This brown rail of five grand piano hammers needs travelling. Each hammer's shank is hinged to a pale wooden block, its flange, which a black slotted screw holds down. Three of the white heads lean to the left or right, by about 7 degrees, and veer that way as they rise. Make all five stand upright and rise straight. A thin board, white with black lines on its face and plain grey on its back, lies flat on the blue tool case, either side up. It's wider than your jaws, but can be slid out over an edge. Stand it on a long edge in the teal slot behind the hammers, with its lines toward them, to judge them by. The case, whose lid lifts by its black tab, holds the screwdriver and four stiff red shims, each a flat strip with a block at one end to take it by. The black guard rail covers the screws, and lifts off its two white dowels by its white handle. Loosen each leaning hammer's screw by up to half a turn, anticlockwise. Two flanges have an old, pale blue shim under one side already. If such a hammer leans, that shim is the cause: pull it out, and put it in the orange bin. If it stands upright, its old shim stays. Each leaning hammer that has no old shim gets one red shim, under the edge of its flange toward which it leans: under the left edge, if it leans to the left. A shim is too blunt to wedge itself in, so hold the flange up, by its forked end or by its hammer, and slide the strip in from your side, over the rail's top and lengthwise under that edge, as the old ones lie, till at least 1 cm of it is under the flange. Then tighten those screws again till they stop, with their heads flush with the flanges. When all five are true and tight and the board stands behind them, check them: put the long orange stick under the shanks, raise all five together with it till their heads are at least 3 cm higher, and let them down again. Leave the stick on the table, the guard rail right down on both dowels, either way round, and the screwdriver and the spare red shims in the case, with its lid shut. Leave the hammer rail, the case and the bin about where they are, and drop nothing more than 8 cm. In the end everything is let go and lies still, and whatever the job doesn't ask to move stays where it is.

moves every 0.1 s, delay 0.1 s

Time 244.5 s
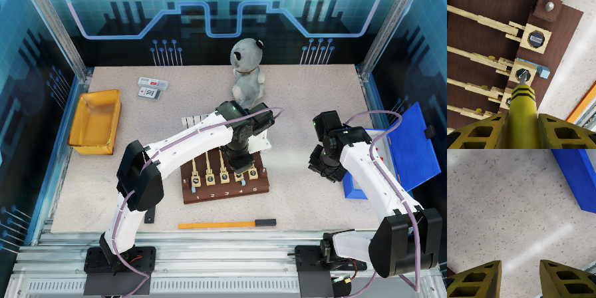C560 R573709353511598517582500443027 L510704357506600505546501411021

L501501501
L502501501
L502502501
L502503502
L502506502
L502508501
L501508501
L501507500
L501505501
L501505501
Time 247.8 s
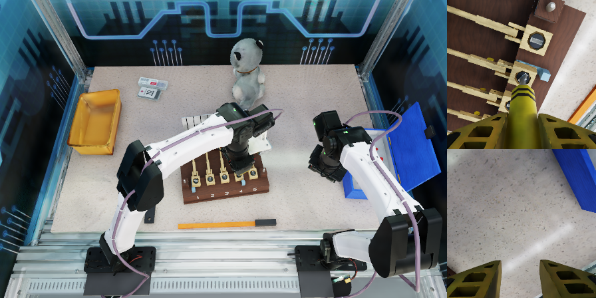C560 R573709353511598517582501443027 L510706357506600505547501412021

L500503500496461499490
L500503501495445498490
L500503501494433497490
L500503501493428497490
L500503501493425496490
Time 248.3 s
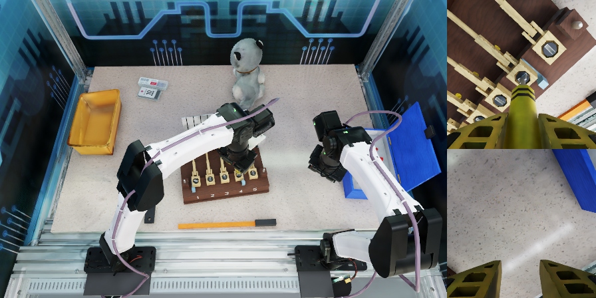C560 R573709353511598517582501443027 L510706357506600505582497443021

L500503501493423497490
L500503501493422497490
L499503501493422497490
L499503501495442498490
L499503501496462499490
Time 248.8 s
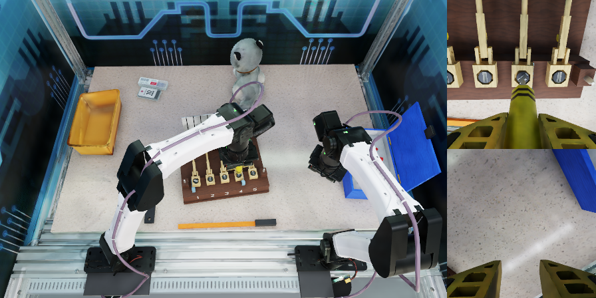C560 R573709353511598517582501443027 L511706356507600504596492525021

L498503501498479500490
L498503501498487500490
L498503501499492501490
L498503501499494501490
L498503501499496501490
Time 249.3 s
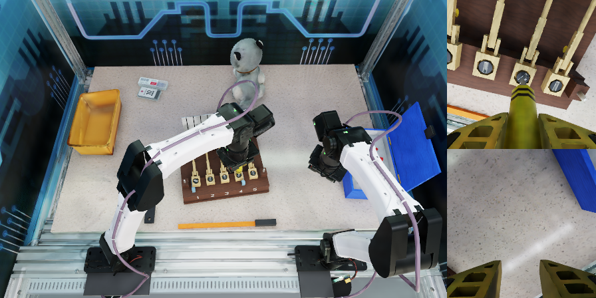C560 R573709353511598517582501443027 L511706356507600505588492546021

L498503501
L499502500
L500502500
L500502500
hold
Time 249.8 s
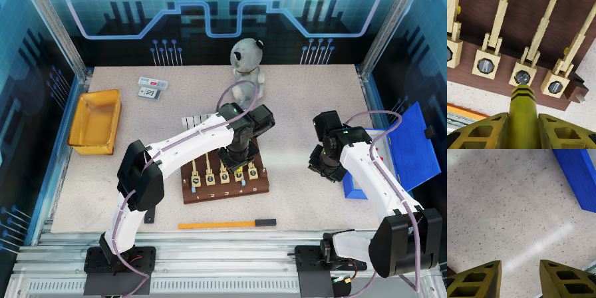C560 R573709353511598517582501443027 L511706357507600504587492549021

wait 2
L500501500500504501490
L500501500500506501490
L499500500501509501490
L499499500501511500490
L499497500501510500490
L499495500502507499490
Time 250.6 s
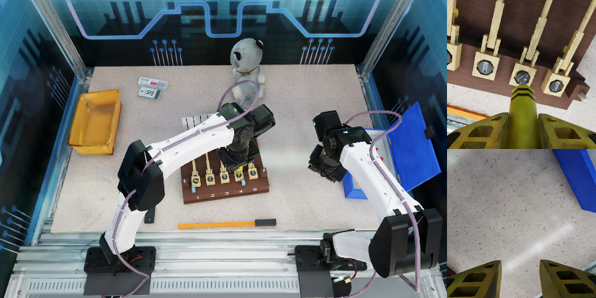C560 R573709353511598517582501443027 L511706357506600504589492545021

L498492499502505498490
L498489498502504498490
L497486498502504497490
L497483497503503497490
L497483498503503497490
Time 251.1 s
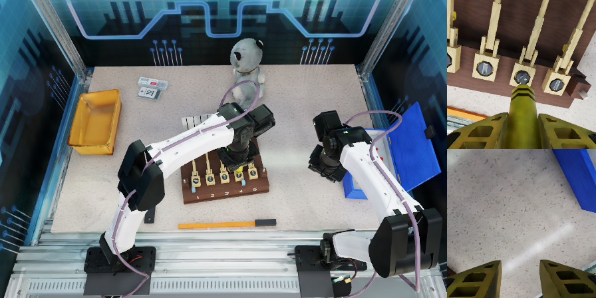C560 R573709353511598517582501443027 L511706357506600504590492542021

L497483498503503496490
L497484498503503497490
L497484498503503497490
L497483498503503496490
L497483498503503496490
L497484498503502497490
L498485498502502497490
L498491499
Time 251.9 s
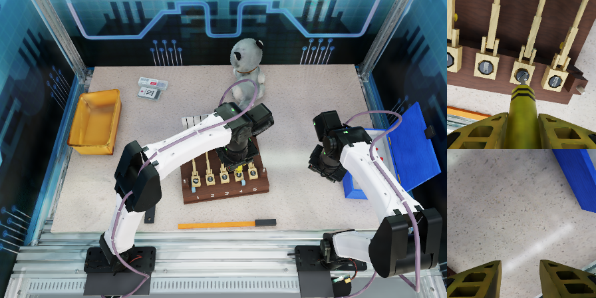C560 R573709353511598517582501443027 L510705356508600505591490540021

L498496499
hold
hold
hold
L495499498500503501490
L491498497500507501490
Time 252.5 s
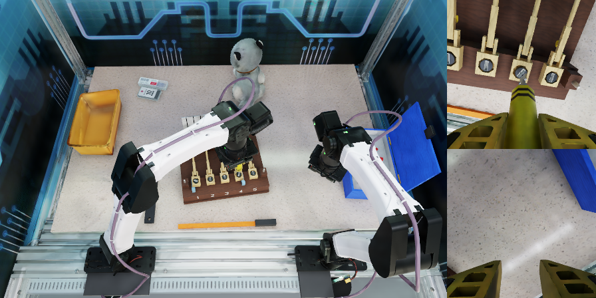C560 R573709353511598517582501443027 L510702356510599507592488538021

L483494495501514502490
L478489495502519502490
L474487495502523502490
L472488495502525503490
L471492494502525504490
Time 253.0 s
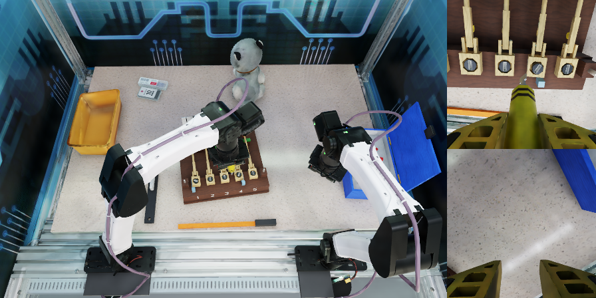C560 R573709353511598517582501443027 L504699354510599507597489520021

L472495493501525504490
L472496493501526504490
L472496495501526504490
L474497495501526503490
L476499495501525503490
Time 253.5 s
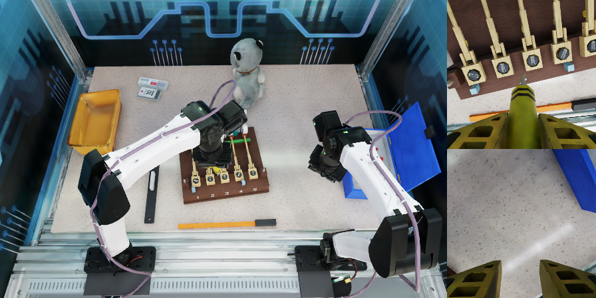C560 R573709353511598517582501443027 L493697352509599507599492490021

L478500495501525503490
L481501496501525503490
L484502498501526503490
L485503499501527503490
L487503500501526503490
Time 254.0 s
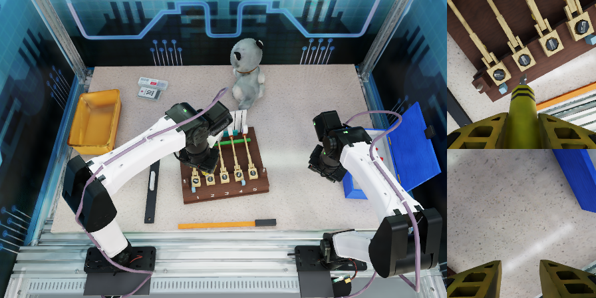C560 R573709353511598517582501443027 L485696350507600506592496461021

L488503500501525503490
L490502500501525502490
L490501500501526502490
L491501501501527503490
L492501501501528503490
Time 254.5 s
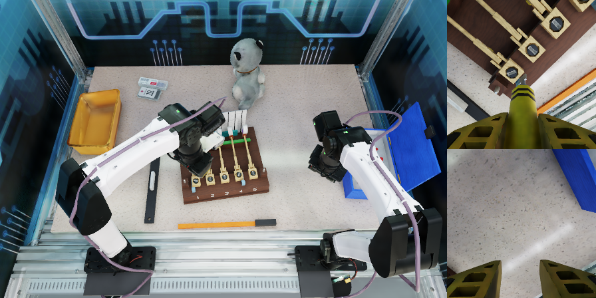C560 R573709353511598517582501443027 L480697350506600506576499435021

L492503501500527504490
L491505501500525504490
L492507501500520504490
L493508501499515503490
L496509502499509502490
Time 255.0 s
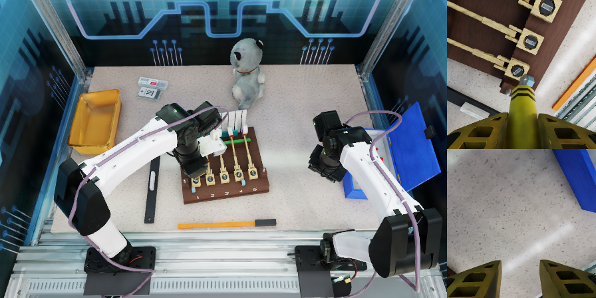C560 R573709353511598517582501443027 L478699350504600504553501415021

L497509504500505502490
L499509504
L501507505
L502504506
L502503506
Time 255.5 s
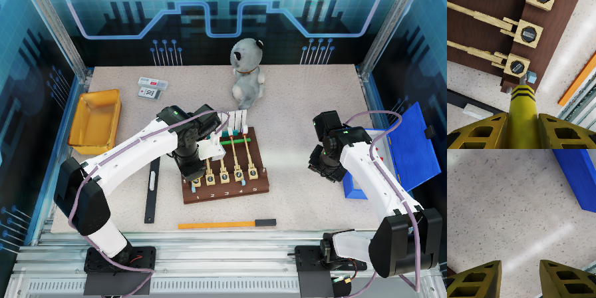C560 R573709353511598517582501443027 L477701349502600503547501412021

L502503505
L501503505
L501503505
L501503504
L501503503
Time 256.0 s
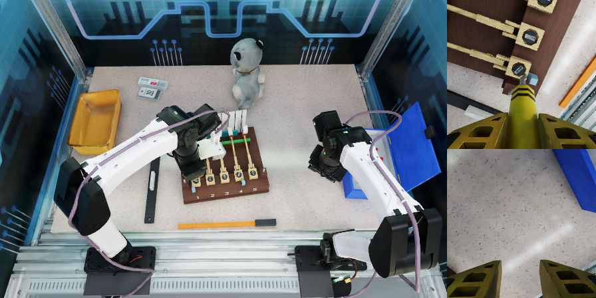C560 R573709353511598517582501443027 L477701350503600504547502412021

L500503502
L500503501
L500503501
L500503500
L500503500
L500505501
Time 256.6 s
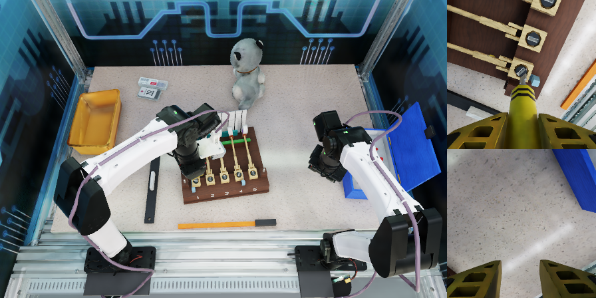C560 R573709353511598517582501443027 L477701351503600505547503412021

L500506501
L499507502
L499507502
L499507503
L499507502
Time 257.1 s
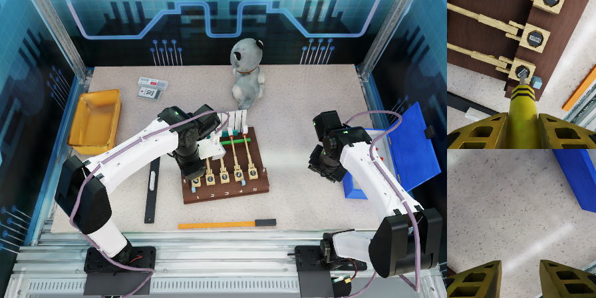C560 R573709353511598517582501443027 L477703351502600504548502412021

L500505502
L500503501
hold
hold
hold
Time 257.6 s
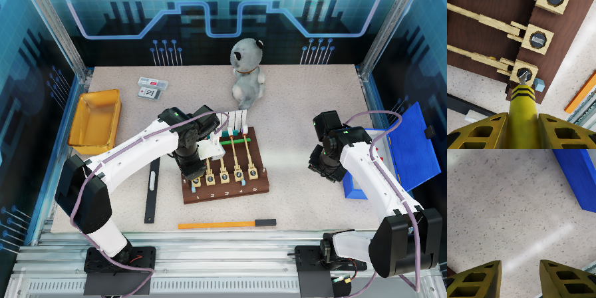C560 R573709353511598517582501443027 L476705352503600504548502412021

hold
L501502499
L501502499
L501503499
L501504499
L501506500
L501507500
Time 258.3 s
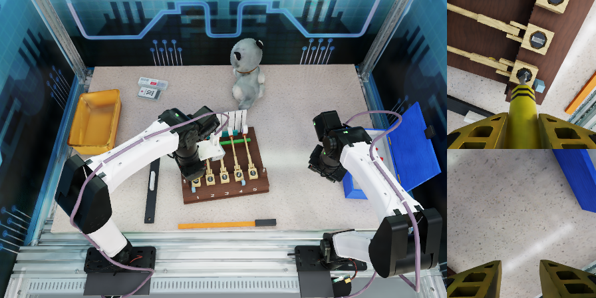C560 R573709353511598517582501443027 L476706352503600504547502412021

L501505500
L501503500
L500503499
L500503499
L501503499
L500503499
L500503499
L500503499
L500503499499490500490
L500503499498480499490
L500503499497461498490
